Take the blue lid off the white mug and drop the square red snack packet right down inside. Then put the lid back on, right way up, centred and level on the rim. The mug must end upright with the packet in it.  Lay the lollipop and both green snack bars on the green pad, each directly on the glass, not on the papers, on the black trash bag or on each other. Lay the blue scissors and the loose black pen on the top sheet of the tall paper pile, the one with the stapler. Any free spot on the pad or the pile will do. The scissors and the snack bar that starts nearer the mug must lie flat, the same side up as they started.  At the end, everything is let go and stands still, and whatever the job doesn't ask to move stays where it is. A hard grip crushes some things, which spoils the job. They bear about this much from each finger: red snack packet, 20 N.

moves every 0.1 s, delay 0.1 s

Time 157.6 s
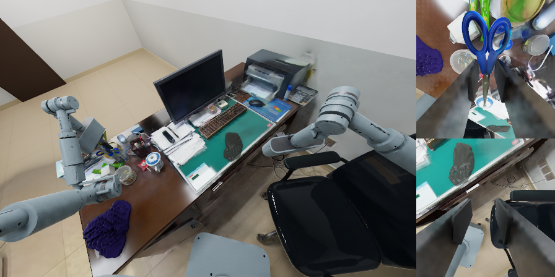C554 R547637322497594533599500511037e626590263 L343651351500600501508499600025e366623284 E514554

L552500536500527500490
L551499536500527500490
L551499535500526500490
L550499536500526500490
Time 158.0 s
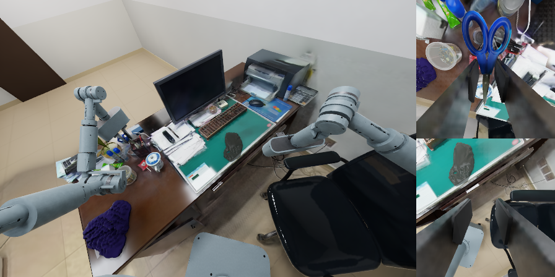C554 R547637322497594533599500511037e626590263 L365651367500600501548499588025e371618292 E514554

L548504534500527500490
L545508531500528500490
L532522522500517501490
L520534513499506501490
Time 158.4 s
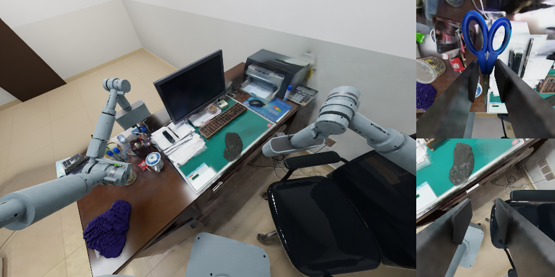C554 R547637322497594533599500511037e626590263 L386654381501600502578498563025e376612301 E514554

L510541505
L503543501
L500538499
L500532498
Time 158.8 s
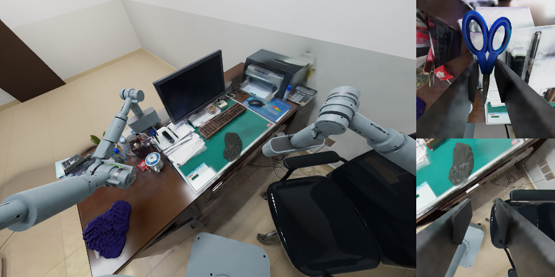C554 R547637322497594533599500511037e626590263 L390671384501600501580499560025e379613300 E514554

L500525498e496505494
L500518498e495503496
L499509499
L499502499
